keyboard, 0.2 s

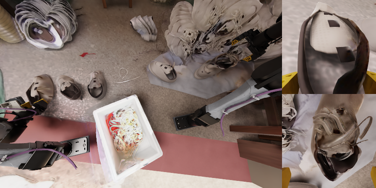R 603 361 396, 17 96 24, 54 12 -84, 92. L -593 614 133, -12 44 89, 97 -13 20, 70. Camera 669, 9 95 31, 100 -10 0

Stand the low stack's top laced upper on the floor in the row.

L> x6
